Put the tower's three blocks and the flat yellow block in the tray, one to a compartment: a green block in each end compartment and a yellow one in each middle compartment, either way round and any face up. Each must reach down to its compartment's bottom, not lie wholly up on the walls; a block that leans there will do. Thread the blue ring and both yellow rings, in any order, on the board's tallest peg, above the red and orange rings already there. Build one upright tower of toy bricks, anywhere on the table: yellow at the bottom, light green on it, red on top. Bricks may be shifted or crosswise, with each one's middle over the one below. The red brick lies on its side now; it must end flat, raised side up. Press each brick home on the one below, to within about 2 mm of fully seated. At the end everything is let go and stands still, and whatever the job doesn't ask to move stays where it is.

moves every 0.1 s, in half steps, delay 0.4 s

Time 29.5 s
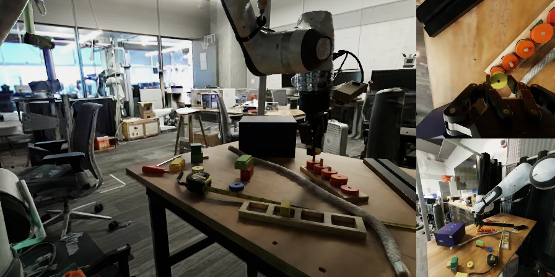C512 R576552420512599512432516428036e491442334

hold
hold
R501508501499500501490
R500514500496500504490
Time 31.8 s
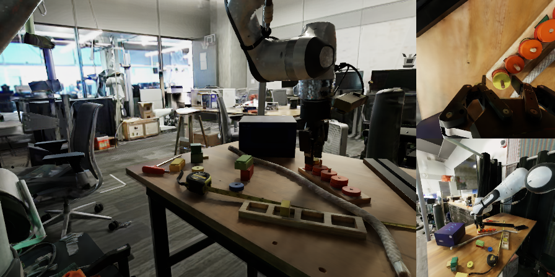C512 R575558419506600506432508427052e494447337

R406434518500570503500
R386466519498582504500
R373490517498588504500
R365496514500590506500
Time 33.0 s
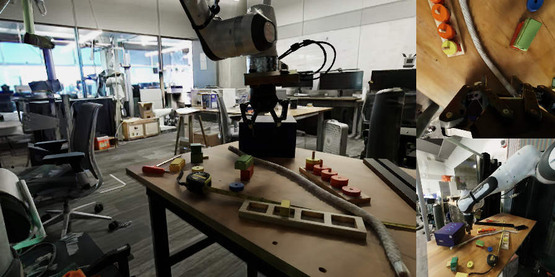C512 R542543436506600498401506514052e476437342

R371492511505596506500
R372492510507596505500
R375492510507594505500
R386494508505594503500
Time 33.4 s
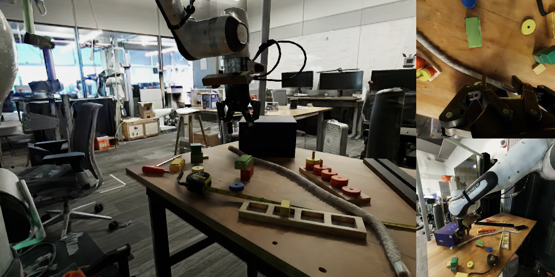C512 R523542442504600497418505557052e468435344

R399496507507592502500
R422512500507568502500
R438524494505544503500
R463522485505524503500
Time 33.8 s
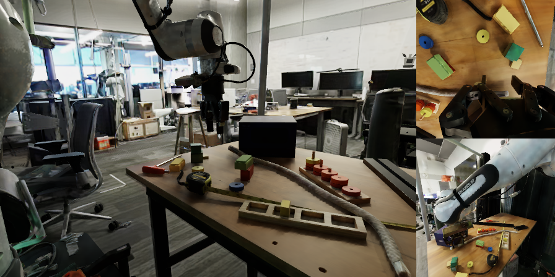C512 R505542448502600497454503589052e461434345

R481516482504514504500
R492508483505508503500
R497504484505504503500
R494504484505504503500
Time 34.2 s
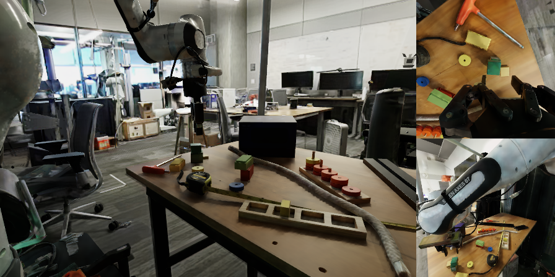C512 R492544451502600498484502599052e457433346

R492502483
R492502483
R492498483
R494494487
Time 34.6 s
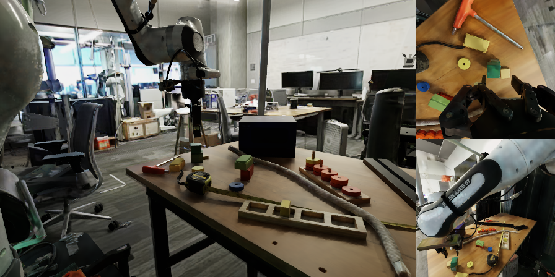C512 R492545451502600499488502599052e456433346

R495494491
R499496496
hold
hold
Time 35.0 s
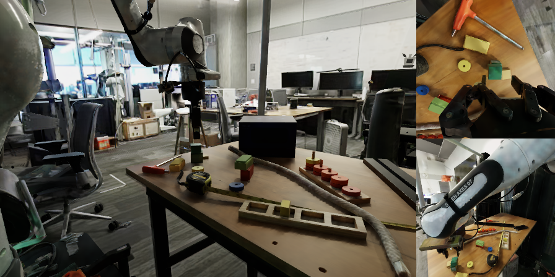C512 R491546450500600500489500599052e456432345

R501504504
R501504504
R501504504
R501504504
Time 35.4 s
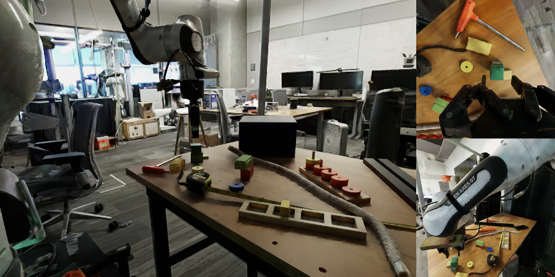C512 R491545449500600500489500599052e456431344

R501504504
R501504504
R501504504
R501504504
R501504504
R503502503
R501500504
R501498504
R501498504
R501498504
hold
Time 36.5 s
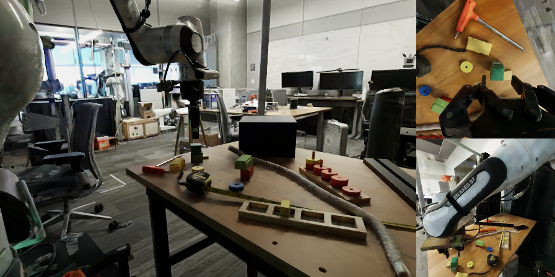C512 R491545449500600500489500599052e456431344

hold
hold
hold
hold
hold
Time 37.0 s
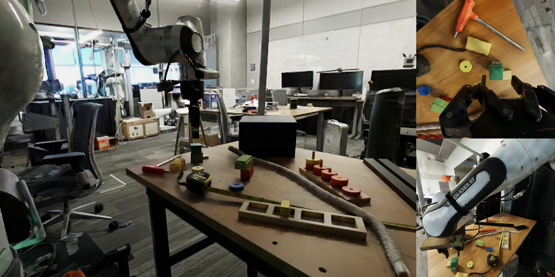C512 R491545449500600501489499599052e456431344

R500514497499498501500
R500524497
R500532497
R501526499
R503524503500498500500
R503520503
R504518504
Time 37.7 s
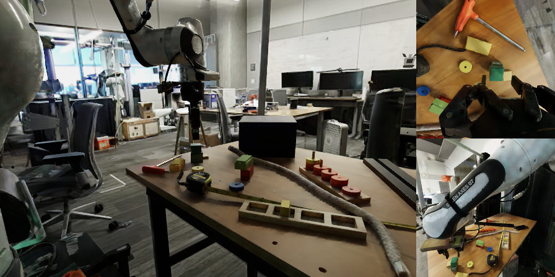C512 R491547449500600500488500599052e456432345

R503520506
R503520506503498500500
R501518504
R501512504
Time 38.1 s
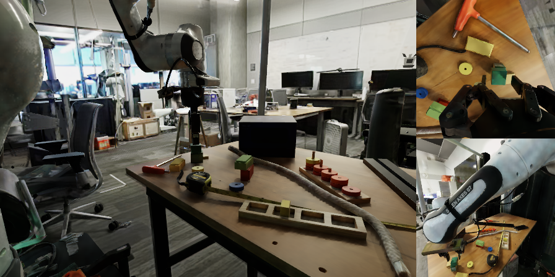C512 R491551449500600498487501599052e456434347

R503506503
R503502503
hold
hold
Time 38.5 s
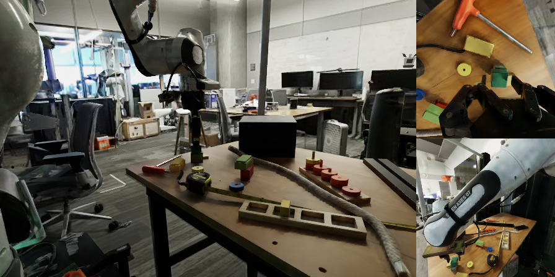C512 R491553449500600498487502599052e456435348

hold
R501500501503500500460
R500502500503500500460
R499502499500500500460
R496502496500500500460
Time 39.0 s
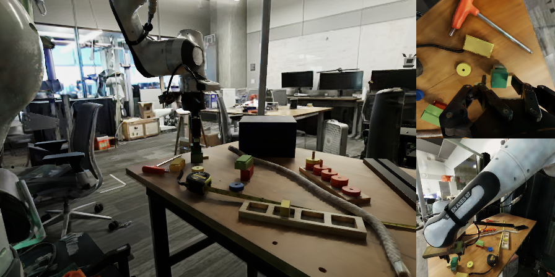C512 R491554449500600499486501599052e456435348

R496502496500500500468
R496502496500500500468
R496502496500500500468
R496502496
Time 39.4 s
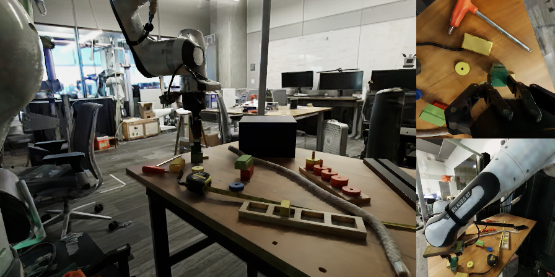C512 R492554450500600500487500599032e457435348

R496502496
R496502496
R496502496
R496502496
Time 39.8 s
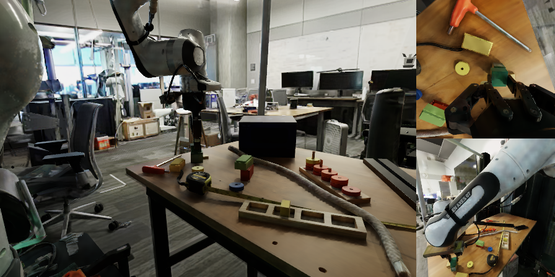C512 R492554450500600500487500599032e457435348

R496502496
R497502494
R497502494
R497502494
R497502494
R497502494
R497502494
R498472491
R498444489
R517434444497510500490
R537428400494518503490
R556442356491526502490
R564456329491530502490
R562468318491532502490
R558476316493534501490
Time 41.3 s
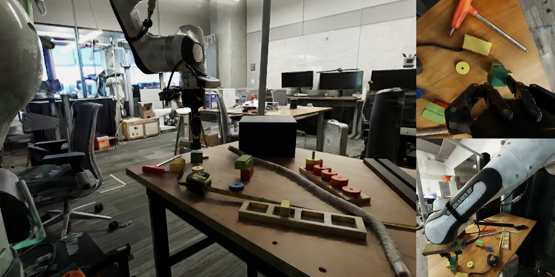C512 R492550449500600501487499599032e457433345

R556478320494534503490
R556480326496534501490
R559480329497534500490
R562480332497532500490
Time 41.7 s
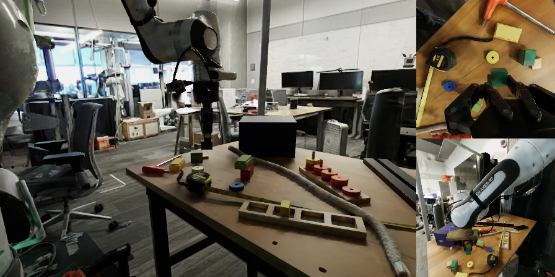C512 R502546427498600497499503600032e458425333

R560480333497532500490
R561478335497532500490
R558484343497532500490
R558492349497534500490
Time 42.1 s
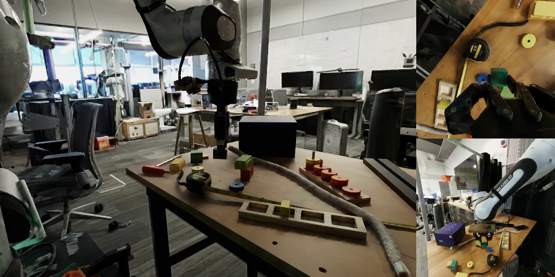C512 R511546402495600494514507599032e458419321

R545514379499524499490
R535534410500516497490
R523550445500508497490
R516558467
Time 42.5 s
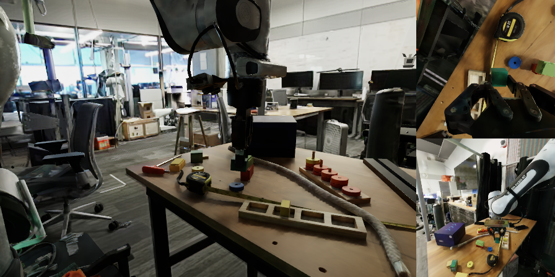C512 R521546378492599493528509595032e457416310

R517542482
R517526492
R519510497
R518500500
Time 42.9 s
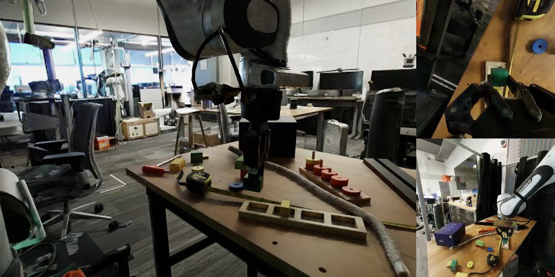C512 R525552364492599494536509593032e458416306

R518494500
R518494500
R517494501
R513494502
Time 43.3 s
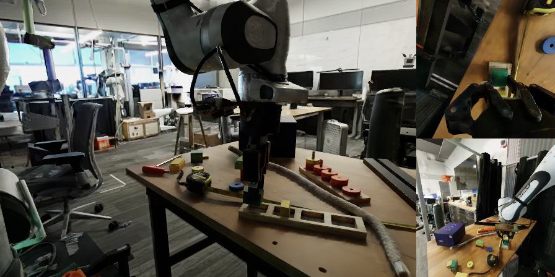C512 R524557363492599493536510593032e459416308

R507496505
R501500504
R498502504
R497502503
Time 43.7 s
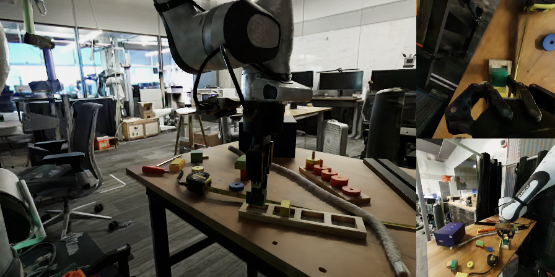C512 R526556362492600493537509593032e460416308

R496502501
hold
hold
hold
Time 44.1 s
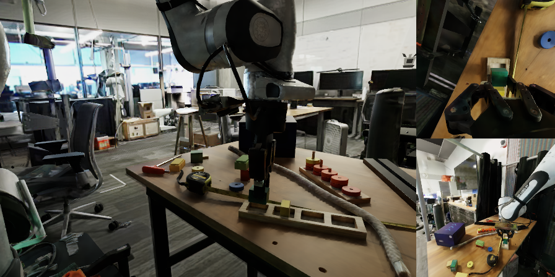C512 R527556363493600494537508593032e460416308

hold
hold
R499504501
R497512503
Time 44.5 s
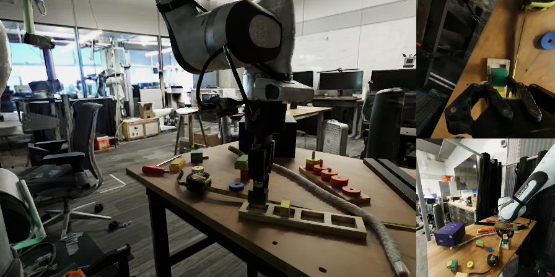C512 R527556363492599493537509593032e460416309

R497512503
R500514503
R503514506
R505514506
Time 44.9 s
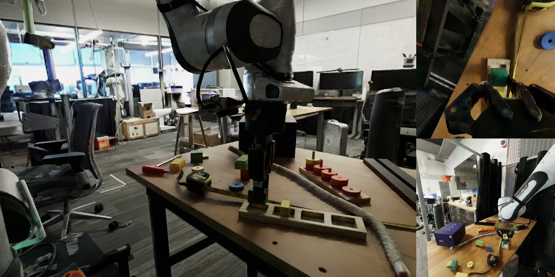C512 R527556363492599493537509592032e460416309

R508514509
R511514509
R512514511
R511516509
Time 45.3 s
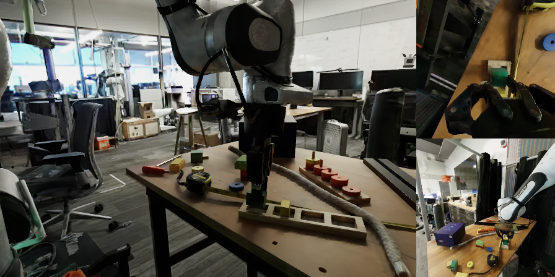C512 R526558363491599492537510592032e460417310

R508518506
R505516506
R505512506
R505508506
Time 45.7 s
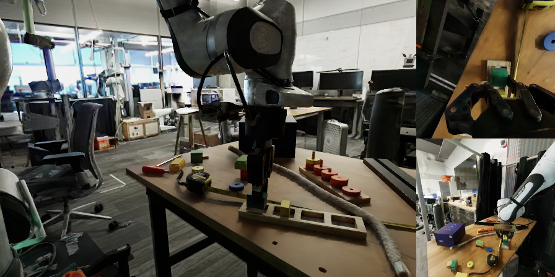C512 R526559363491599492537511592032e461417311

R505506506
R505504506
R504504504
R500504503
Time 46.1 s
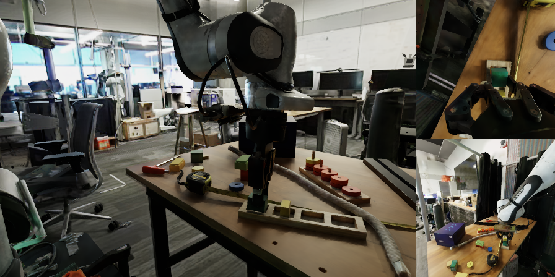C512 R527560363491599492537511592032e462418313

hold
hold
hold
hold
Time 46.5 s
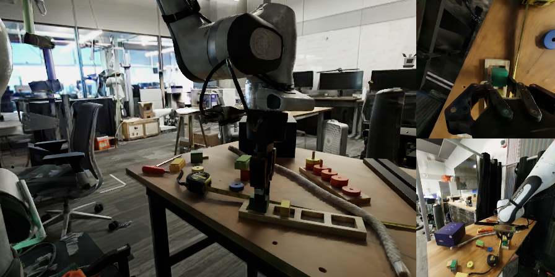C512 R528561364492599493537510592032e462418313

hold
hold
hold
hold
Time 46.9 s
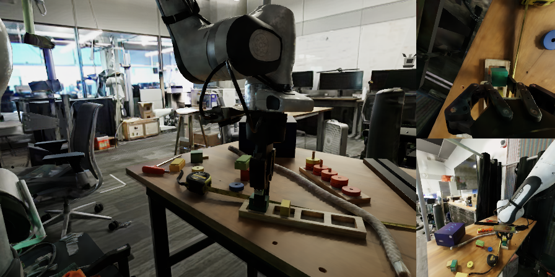C512 R528561364492599493537509593032e462418313

hold
hold
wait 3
R499502499
R497506497
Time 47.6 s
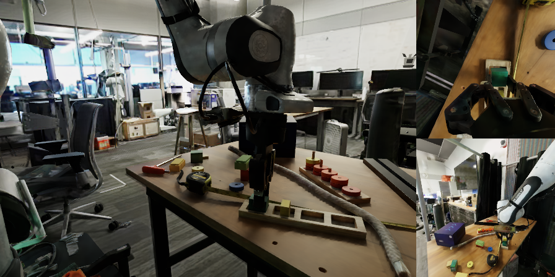C512 R527561364492599493537509592032e462418313

R497506497
R499504499
R500502500500500500515
R500500500500500500515
R500500500500500500515
R500500500500500500509
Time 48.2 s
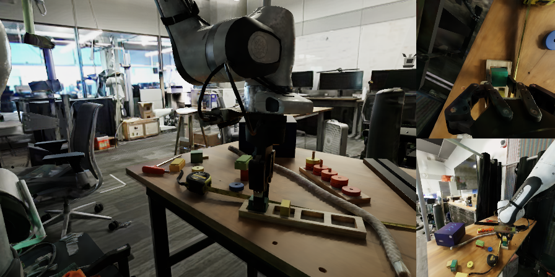C512 R527562364492599493537509592032e462418313

hold
hold
hold
hold
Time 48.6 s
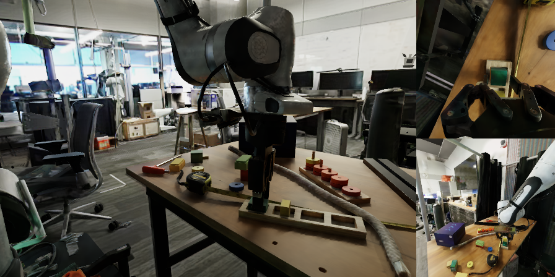C512 R527562364492599493537509592046e462418313

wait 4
R500470503
R498438504
R478412538501492499508
R461394570501484499508
R437416610502478496506
R423444636500476494500
R414474650497476494500
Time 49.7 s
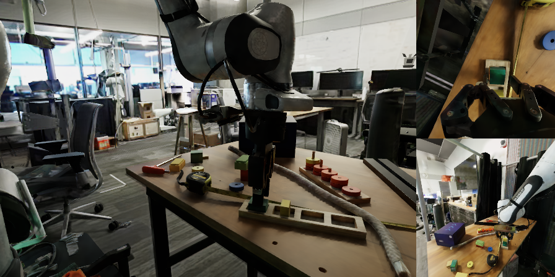C512 R527559365493600494537508593048e461417312

R415494654496476496500
R421504657496476496500
R425510662496478496500
R427516665499478496500
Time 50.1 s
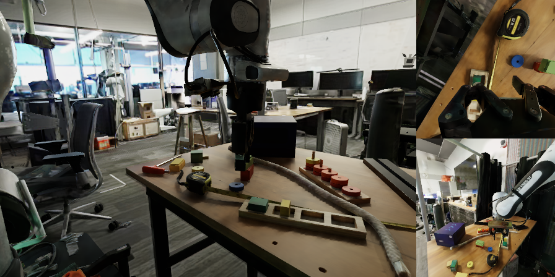C512 R518547381495600499525502597055e456416308

R429518669499478496500
R443536646499484499500
R455554624499490499500
R475574586
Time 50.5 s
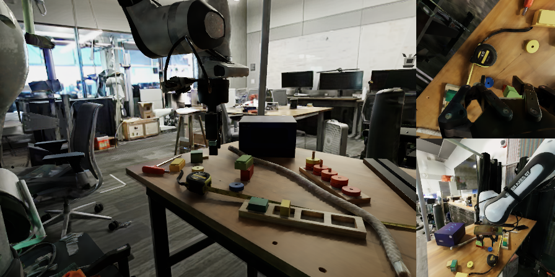C512 R504545403498600500510500600055e455417315

R491586559
R499568538
R501544526
R500520521
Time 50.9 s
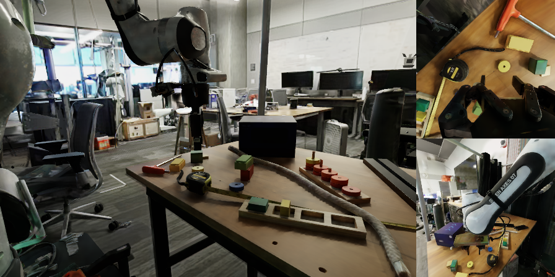C512 R494548422499600501498498600055e455421327

R499506520
R499502517
R498504515
R497506511
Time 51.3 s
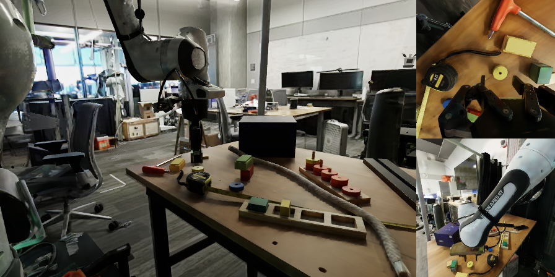C512 R493558426499600501497499600055e457425334

R498508507
R501506501
R503502497
R506498495
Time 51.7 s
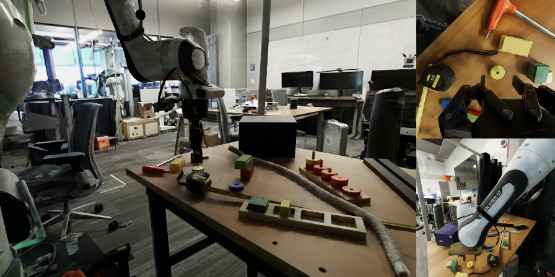C512 R493557428500600501499499600055e457426335

R503496495
R502496496
R499498496
R499498496
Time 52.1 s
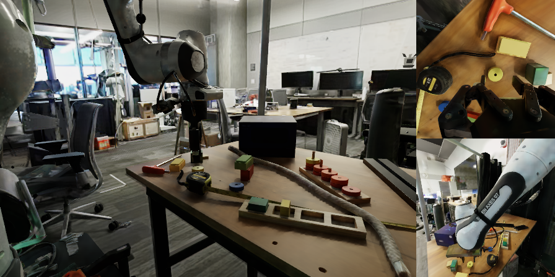C512 R493559429500600501500499600055e457427337

R500498497
R500498497
R500498497
R500498497
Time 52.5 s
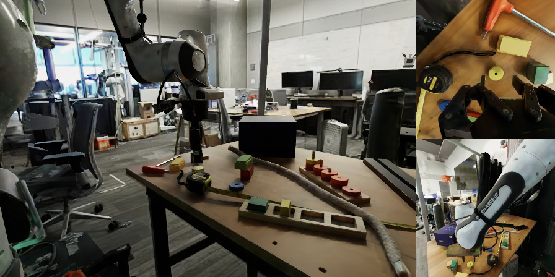C512 R493558429500600500500500600055e457427337

R500498497
R500498497
R500498497
R500498497
R500498497
R500498497
R500510497
R500520497
R500528497
R500528500
R500530503
R503532506
R502534509
R504536510
R504538510
R504532510
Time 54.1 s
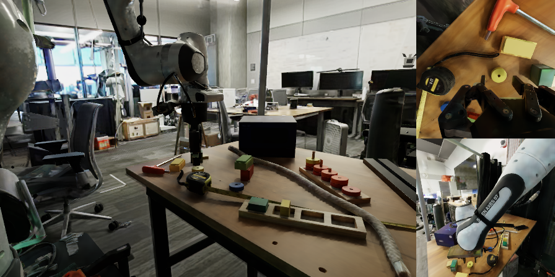C512 R493560427499600499500501600055e457427337

R504526510
R502520511
R502516511
R502514509
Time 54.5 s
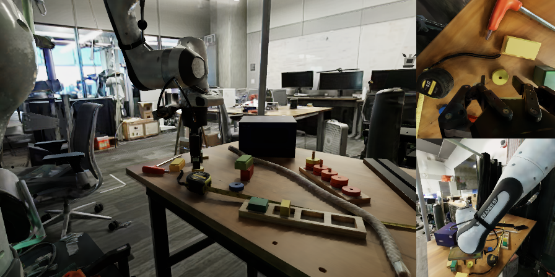C512 R493563427499600498500502600055e458428339

R500510506
R498506504
R499500501500500500460
R499498501500500500460
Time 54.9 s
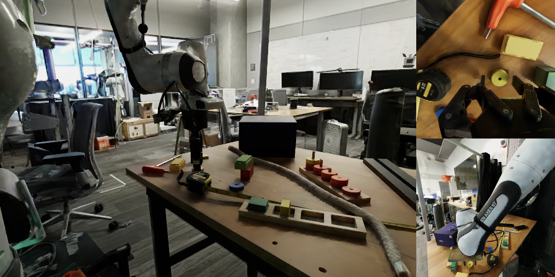C512 R493565428500600499500501600055e458429340

R499498501500500500460
R499498501500500500460
R499498501500500500464
R499498501500500500465
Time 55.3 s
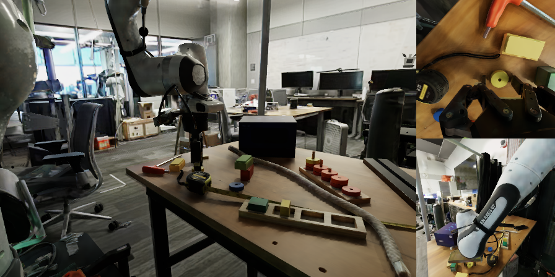C512 R493566428500600500500500600048e458429341

R499498501500500500465
hold
hold
hold
